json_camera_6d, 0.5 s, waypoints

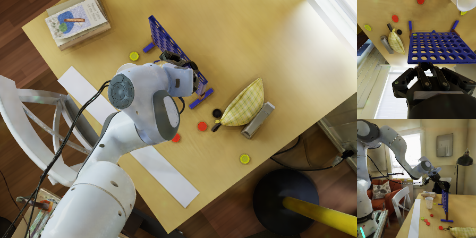R 36 -144 1029, 45 -26 85, -63 -77 9, 31. Camera 1266, 0 -12 -99
{"arm": {"position": [0.036, -0.144, 1.029], "rotation": [-0.636, 0.578, 0.511, -0.627, -0.773, 0.094], "gripper": 0.031}}

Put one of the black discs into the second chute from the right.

{"arm": {"position": [0.035, -0.144, 1.031], "rotation": [-0.637, 0.578, 0.510, -0.628, -0.773, 0.092], "gripper": 0.047}}
